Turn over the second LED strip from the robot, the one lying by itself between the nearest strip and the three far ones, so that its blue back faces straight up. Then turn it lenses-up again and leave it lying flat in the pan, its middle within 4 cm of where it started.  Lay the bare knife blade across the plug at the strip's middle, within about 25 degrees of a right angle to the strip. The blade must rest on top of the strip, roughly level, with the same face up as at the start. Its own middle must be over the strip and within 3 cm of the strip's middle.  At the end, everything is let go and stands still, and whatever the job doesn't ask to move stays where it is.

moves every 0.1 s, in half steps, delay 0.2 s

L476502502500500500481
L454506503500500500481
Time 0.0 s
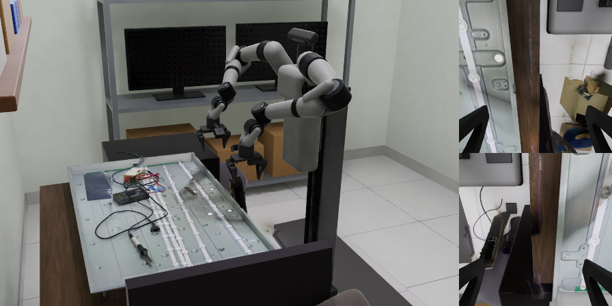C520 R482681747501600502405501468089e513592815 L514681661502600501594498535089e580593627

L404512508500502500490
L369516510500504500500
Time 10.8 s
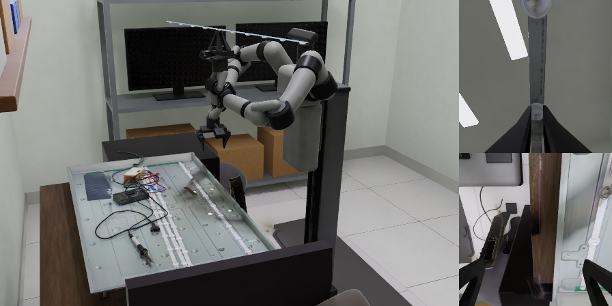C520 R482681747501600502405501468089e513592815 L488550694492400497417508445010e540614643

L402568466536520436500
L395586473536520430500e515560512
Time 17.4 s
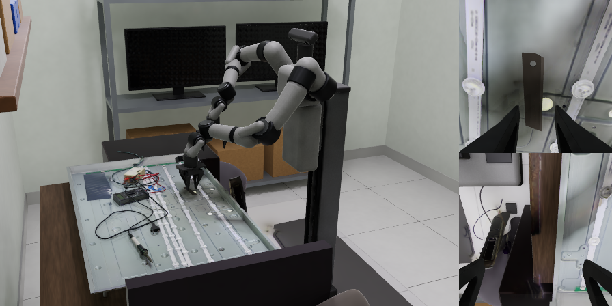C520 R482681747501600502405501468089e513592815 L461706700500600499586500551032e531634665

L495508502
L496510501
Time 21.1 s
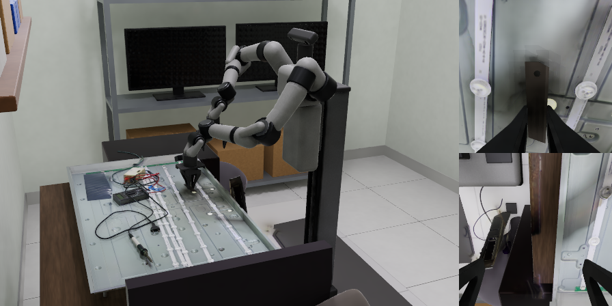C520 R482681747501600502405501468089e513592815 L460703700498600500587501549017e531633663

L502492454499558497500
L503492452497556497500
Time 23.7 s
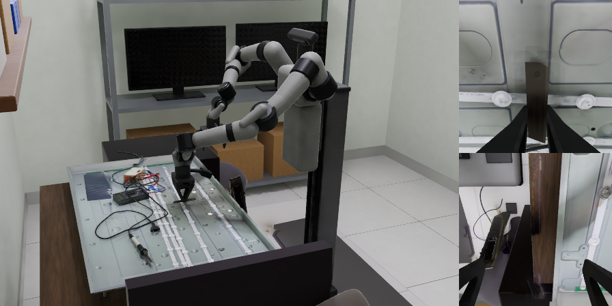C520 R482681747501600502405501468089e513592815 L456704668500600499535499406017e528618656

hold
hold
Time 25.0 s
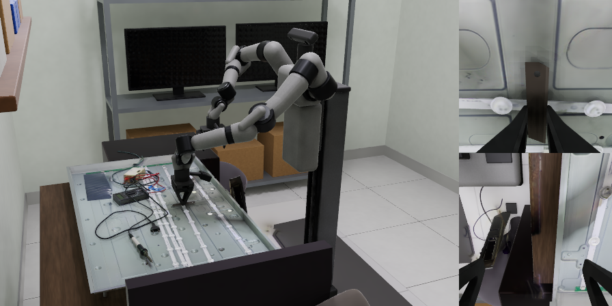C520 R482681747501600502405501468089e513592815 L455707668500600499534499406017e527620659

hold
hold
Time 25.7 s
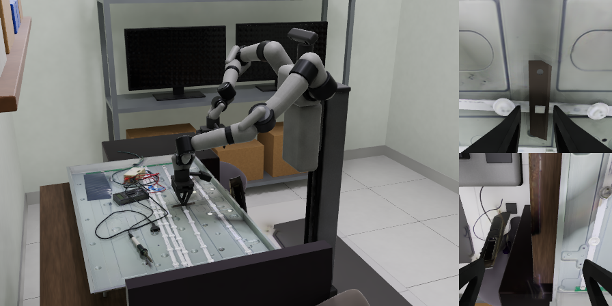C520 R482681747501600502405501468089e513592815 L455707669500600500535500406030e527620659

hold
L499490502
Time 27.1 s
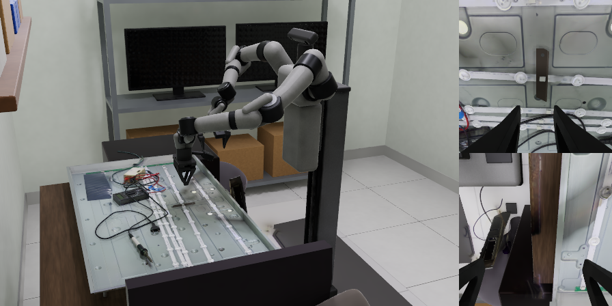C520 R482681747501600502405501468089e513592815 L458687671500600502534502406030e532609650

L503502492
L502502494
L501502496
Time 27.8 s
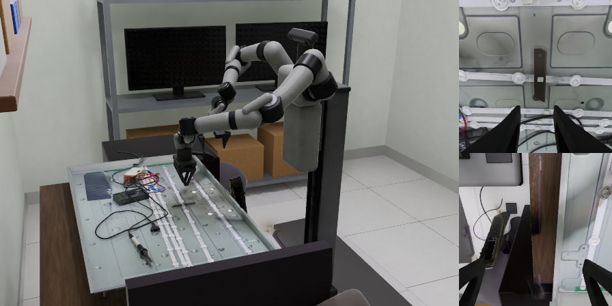C520 R482681747501600502405501468089e513592815 L458687671500600501534500406030e532609650

hold
hold
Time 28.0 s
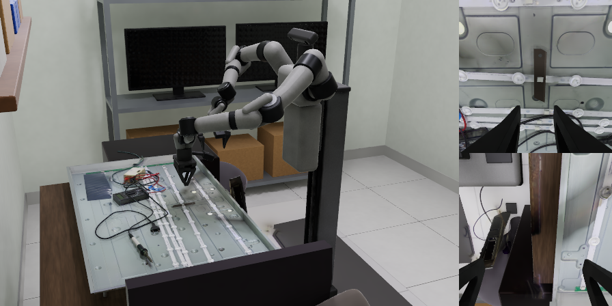C520 R482681747501600502405501468089e513592815 L458687670500600501534500406030e532609650

hold
hold
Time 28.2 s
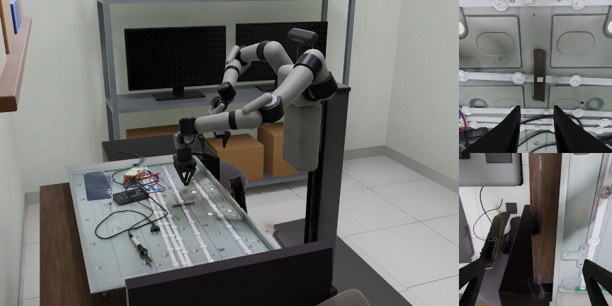C520 R482681747501600502405501468089e513592815 L458687670500600501534500406030e532609650

hold
hold
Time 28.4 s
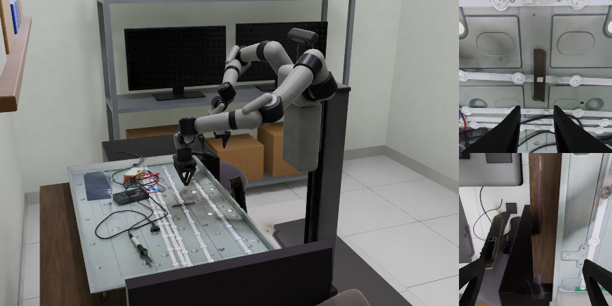C520 R482681747501600502405501468089e513592815 L458687670500600501534500406030e532609650

hold
hold
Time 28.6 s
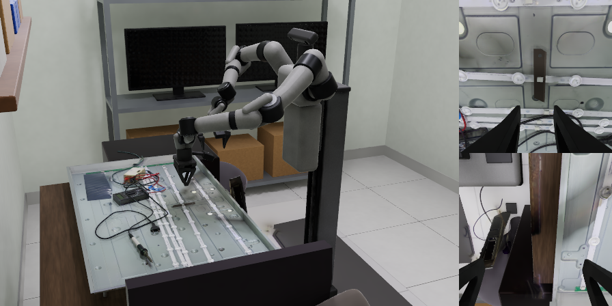C520 R482681747501600502405501468089e513592815 L458687670500600501534500406030e532609650

done
